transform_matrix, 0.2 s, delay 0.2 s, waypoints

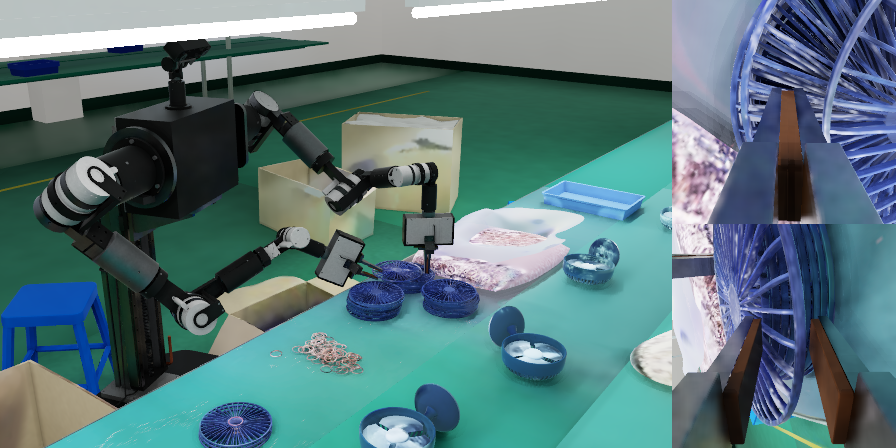R 502 180 47, 73 50 -46, -38 -26 -89, 20. L 635 249 50, 1 0 -100, -93 -38 -1, 0. Camera 1029 -1616 879, -32 88 -34, 94 34 0
right matrix: 0.568 -0.382 0.729 0.502 -0.823 -0.261 0.505 0.180 -0.003 -0.887 -0.463 0.047; gripper: 0.020
left matrix: 0.376 -0.927 0.012 0.635 -0.927 -0.376 0.003 0.249 0.002 -0.012 -1.000 0.050; gripper: 0.000

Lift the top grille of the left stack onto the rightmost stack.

right matrix: 0.569 -0.382 0.729 0.507 -0.823 -0.262 0.505 0.183 -0.002 -0.886 -0.463 0.093; gripper: 0.000
left matrix: 0.377 -0.926 0.008 0.635 -0.926 -0.376 0.003 0.249 0.000 -0.009 -1.000 0.050
